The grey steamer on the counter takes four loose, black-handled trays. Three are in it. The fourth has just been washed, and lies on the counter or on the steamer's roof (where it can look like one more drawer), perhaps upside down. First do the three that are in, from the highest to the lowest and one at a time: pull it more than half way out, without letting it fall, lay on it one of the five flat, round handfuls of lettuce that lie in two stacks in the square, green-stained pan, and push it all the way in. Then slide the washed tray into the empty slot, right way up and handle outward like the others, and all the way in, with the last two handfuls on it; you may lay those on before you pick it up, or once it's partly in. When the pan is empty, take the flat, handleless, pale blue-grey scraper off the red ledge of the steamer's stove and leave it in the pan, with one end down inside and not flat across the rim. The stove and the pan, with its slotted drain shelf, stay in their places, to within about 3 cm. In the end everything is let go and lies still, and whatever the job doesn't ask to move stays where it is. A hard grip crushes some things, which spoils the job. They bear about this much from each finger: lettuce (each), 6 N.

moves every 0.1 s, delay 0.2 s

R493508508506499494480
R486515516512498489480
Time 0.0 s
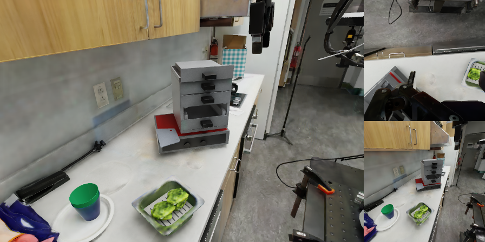C528 R550522380510599499449504414089e639453311

R479522523518498484480
R473525527520498482500
R471525529522498482500
R470523531522498483500
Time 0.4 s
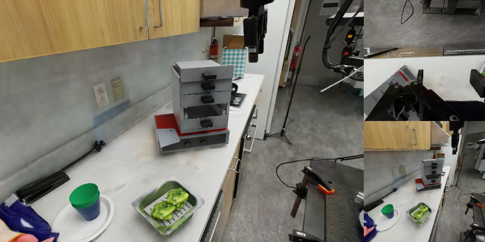C528 R548526383520597510452519414069e635452312

R471521532523498485500
R471520532523497486500
R471519532524497487500
R471519531524497488500
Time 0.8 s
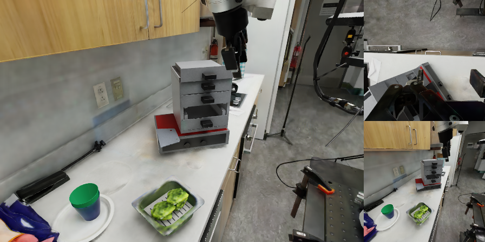C528 R541535391536588532461545420068e622451318

R470519530524496489500
R471519528525496489500
R472518527525496489500
R472518526526496490500
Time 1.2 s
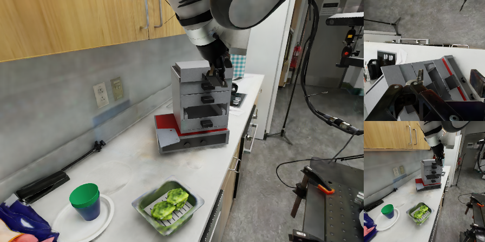C528 R533543401545570556474570434068e608453326

R472517525526496491500
R472517524526496491500
R472516524527495492500
R472516523527495493500
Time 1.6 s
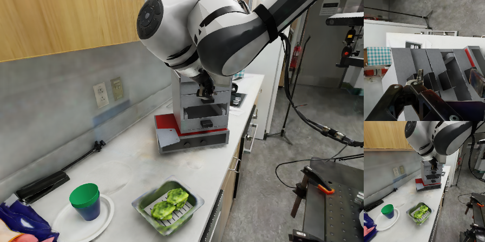C528 R527549407547551572484585450068e597457332

R478510516520497496500
R480509515518497497500
R482504516517496497500
R483502516518496497500
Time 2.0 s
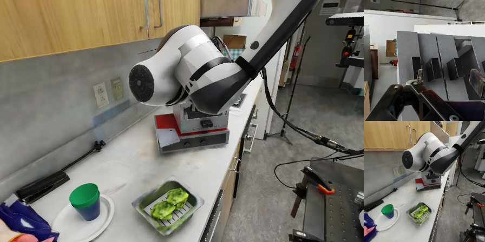C528 R521555413546530584493595470068e584463338

R487501512514497498500
R488501510513498499500
R488500509512498500500
R489498508511497500500
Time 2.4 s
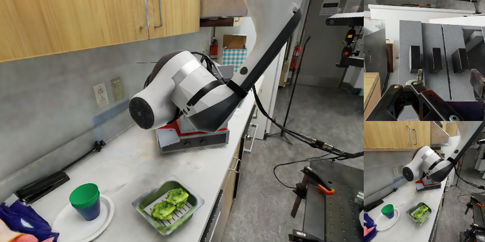C528 R517558416544517588498598482068e577469340

R490499508511497499500
R490499507511497499500
R490499507511498499500
R490499507510498500500
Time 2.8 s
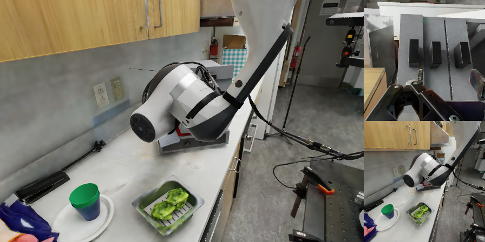C528 R515560418541509591500599490068e573472341

R492497505508498500500
R494496504506499501500
R495494503505499501500
R496492502505499501500
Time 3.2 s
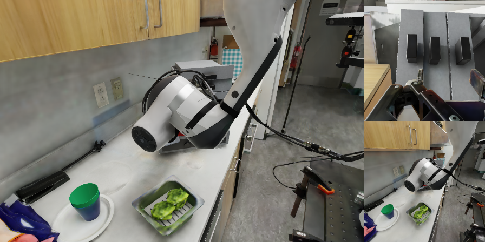C528 R513561420540504592501600496068e570475342

R496492502504499501500
R497493501504499501500
R497494501503500501500
R498496500
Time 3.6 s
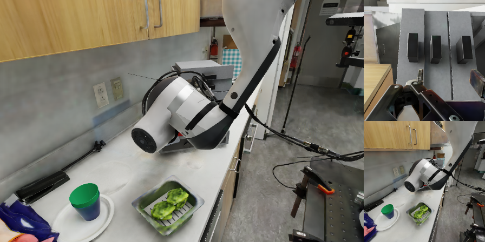C528 R513561420540502592501600497068e570475342

hold
hold
hold
hold
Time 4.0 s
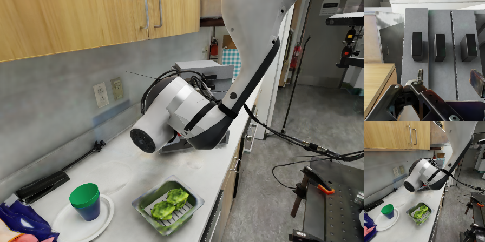C528 R512559420540500592500600500068e570476341

hold
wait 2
R506500506500500500470
R512500513500500500470
R517500518500500500471
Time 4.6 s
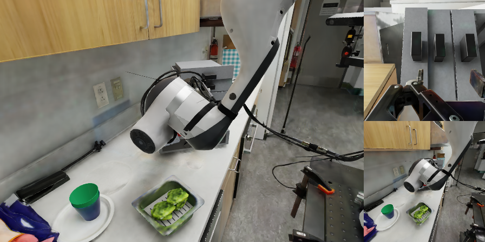C528 R512559420540500592500600500068e569476342

R521501521499499500488
R518503515
R518503514498498501500
R517501512498498501500
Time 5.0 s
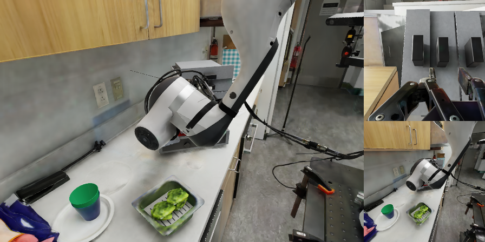C528 R515559425541498591501600502038e570476343

R516499511497498501500
R514499508497497501500
R513498507497497501500
R513498506497497501500
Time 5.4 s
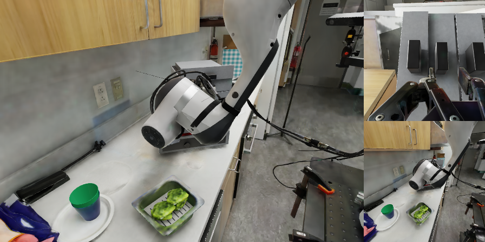C528 R519560429542497591501600502038e570476344

R514498506497498501500
R514498507497498501500
R514498507497498501500
R513499506497497501500
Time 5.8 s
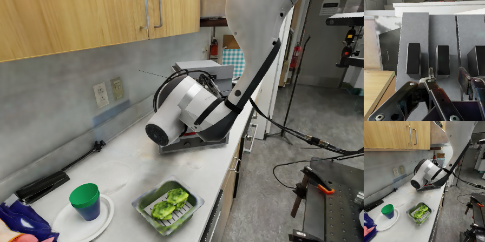C528 R520560431542497591501600503038e571475345

R511499504497497501500
R509499501497497501500
R508499500497498502500
R507499499497498502500
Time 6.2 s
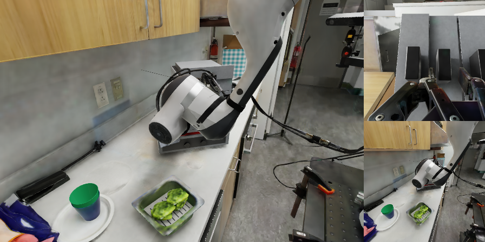C528 R522560433541497591502600503038e572474345

R507499500497498502500
R507498499497498501500
R506498499
R504498499
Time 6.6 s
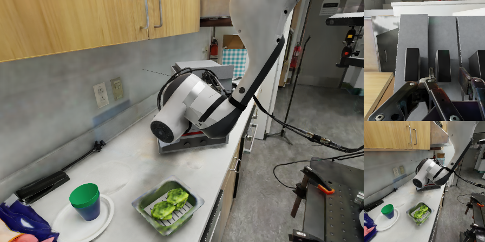C528 R523560433541499591500600501038e573473345

hold
R498501499
R497502500
R497502500
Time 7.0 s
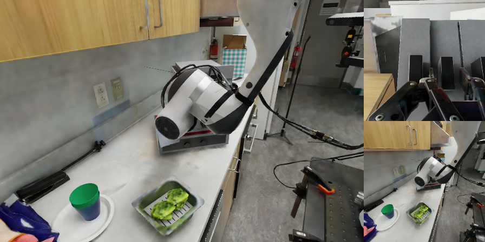C528 R525559432539500592500600500038e576471344

R498502501
R498502501
R498502501
R498502501
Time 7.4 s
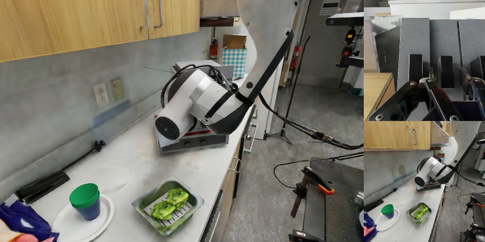C528 R524559432539501592500600499038e576471344

R498502501
R498502501
R498501501
R498500501
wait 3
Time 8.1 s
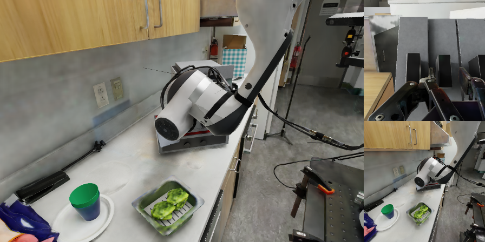C528 R524559432539501592500600499038e575471344

hold
hold
hold
hold
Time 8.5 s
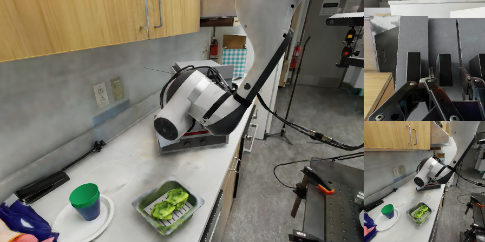C528 R524559433539500592500600500038e575472345

hold
R501501499500500500462
R501501500500500500462
R501502499500500500463
R501503499500500500479
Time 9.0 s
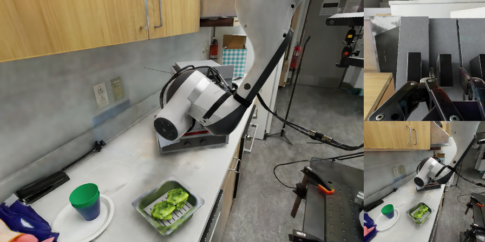C528 R524559433540500592500600500029e575472345

R502504495499500500481
R503503491499500500481
R504503486499500500481
R506503480
R509503472
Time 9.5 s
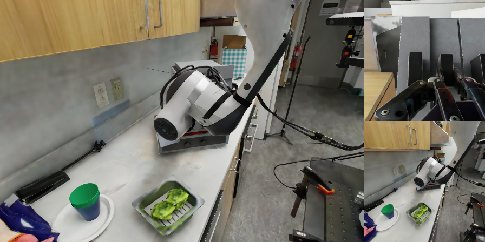C528 R523559432539500592500600500020e575472345

R512502465
R515502457
R517501451
R519501448
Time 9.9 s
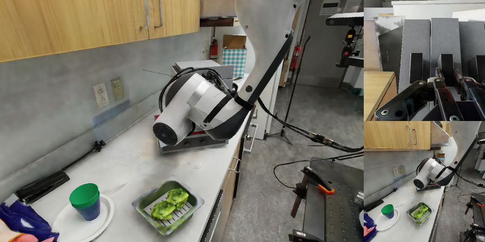C528 R523559428539498592502600501020e575471343

R520500447
R520500450
R519500456
R518500462
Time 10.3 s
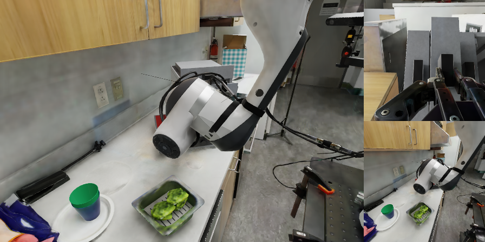C528 R525559415539499592502600501020e576470339

R517500473
R516499477
R516499479
R516499479
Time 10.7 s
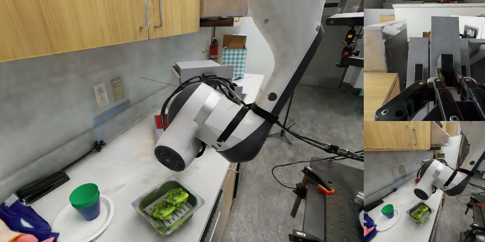C528 R527559407539499592502600501020e576468336

R515499478
R515499478
R515499479
R515499479
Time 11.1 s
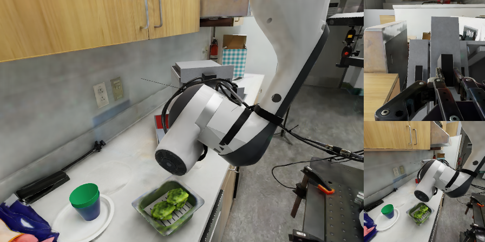C528 R528559403539499592502600500020e576468335

R515499481
R514499483
R514499486
R514499487
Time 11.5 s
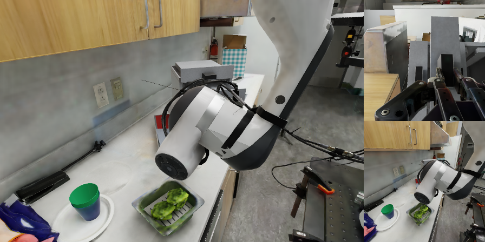C528 R528559401539499592502600500020e576468334

R514499488
R514499488
R512499489
R510499492
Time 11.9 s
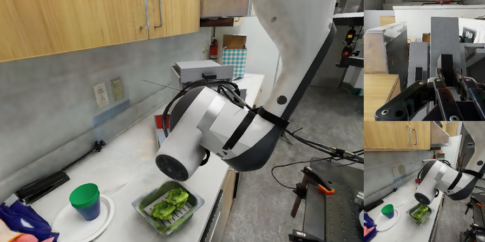C528 R529560400539499592502600500020e577467334

R507498495
R503498499
R500498503
R498498505
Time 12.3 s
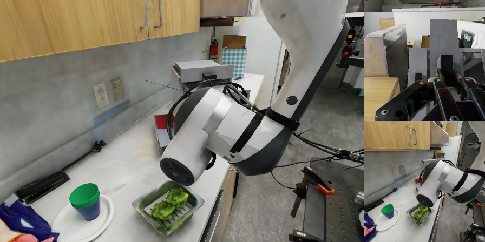C528 R532560397540500592501600500020e578466332

R498499505
R498499505
R498499505
R498499504
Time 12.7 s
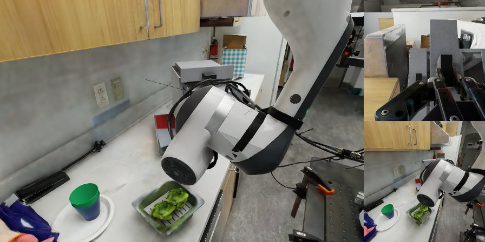C528 R532559397540500592500600499020e579466332

R498500503
R497500502
R497500501
R497500501
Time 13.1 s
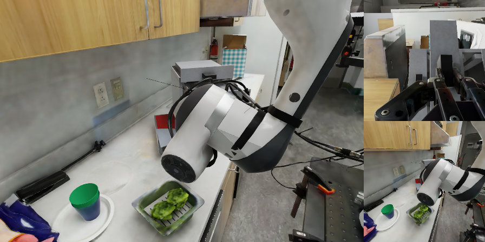C528 R532559397540501592500600499019e579465332

R497500501501500500540
R497500501501500500540
R485499491500502502540
R474499481500504505540
R466501471500506507530
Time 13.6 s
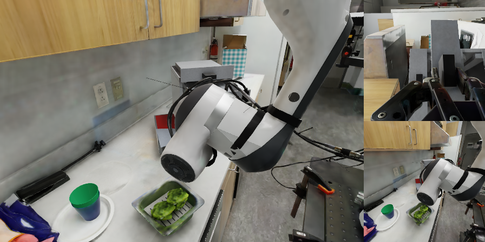C528 R532559398540501592499600499037e579466332

R468510467499512511517
R472519466498516515500
R478526471498519518500
R481529475498520519500
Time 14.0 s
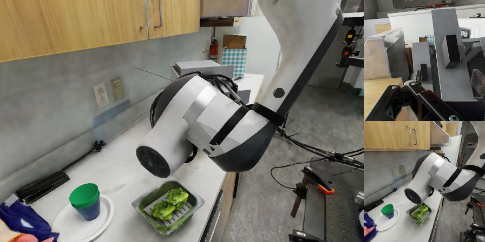C528 R523556393543505590489599499073e576468331

R484530477498521519500
R485529476497521519500
R485528476497521520500
R486528476497521520500
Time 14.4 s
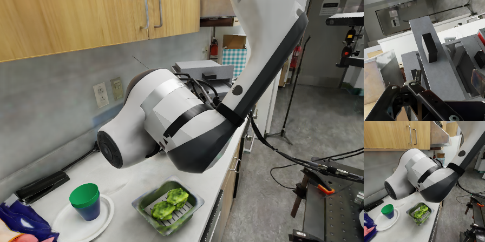C528 R516562387556520580466594501073e569473332

R486528477497521520500
R486530477497520520500
R486532478496520520500
R486534478496520520500
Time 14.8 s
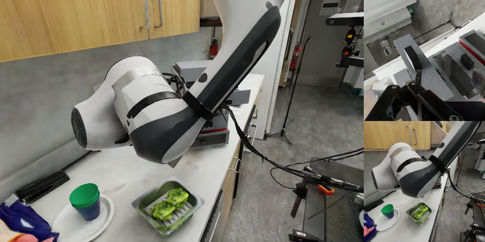C528 R512566383563532570449586507073e566477333

R486534478495520521500
R486534477495520521500
R487533477495520521500
R488533476495519520500
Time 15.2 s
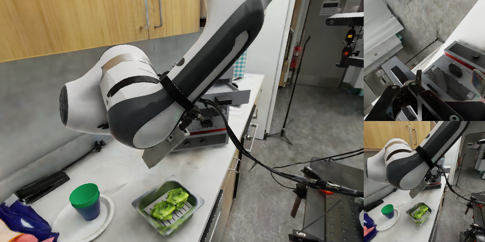C528 R507574378565550557431571517073e565479336

R488533476495519520500
R489532475496519521500
R491531475496519521500
R493529474496519521500
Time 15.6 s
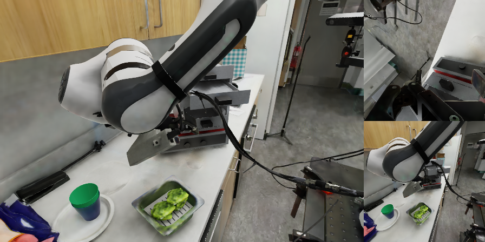C528 R503581374562564546422557526073e565479338

R497528473495519520500
R500527473495519520500
R501526472495519521500
R502526472496519521500
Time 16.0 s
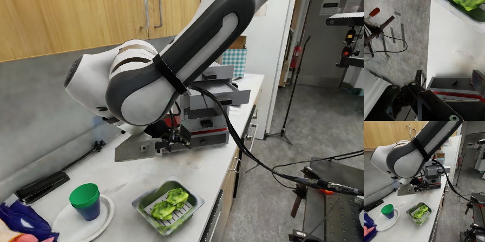C528 R498589370553578534417539540073e567478340

R503527471496519521500
R503529471496518520500
R503532470496518519500
R504532471496517518500
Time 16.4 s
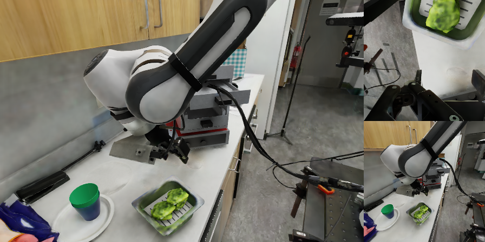C528 R494597366538589524418521553073e571474341

R505527474496514514500
R506523478496512510500
R506519481496510508500
R505517483497509507500
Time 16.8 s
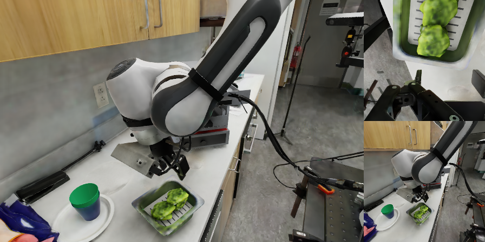C528 R492605361523596518423507564073e574472341

R506515484497508505500
R507513485497507504500
R506512486497506503500
R505512486497506503500
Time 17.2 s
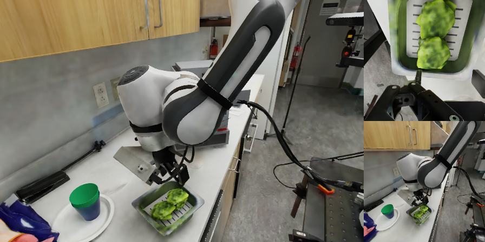C528 R491610359517597515428501569073e574472342

R505513487497506503500
R505513487497505503500
R506511488497504502500
R507509488498503501500
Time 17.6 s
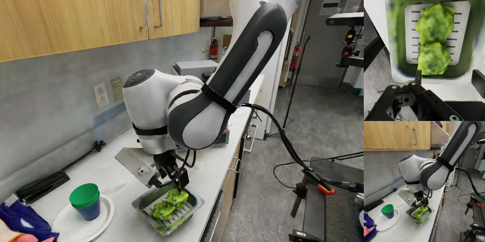C528 R490612358513598514430499571073e574472342

R507508489498503500500
R506506490498503499500
R506506490498503499500
R506506490498503499500
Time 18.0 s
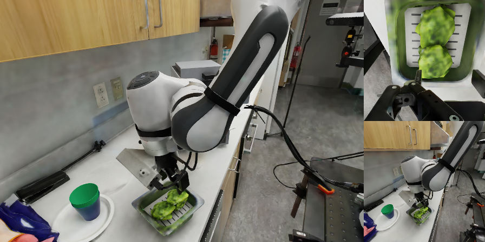C528 R491613357512598514430498572073e574472342

R505505491
R503504492
R501502494
R500501496
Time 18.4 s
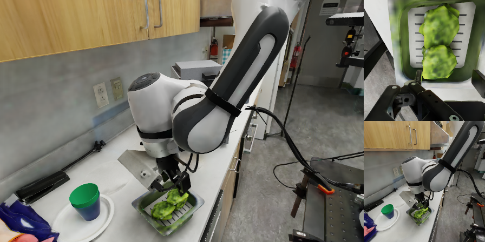C528 R492614356513598512432500573073e574472342

hold
hold
hold
hold
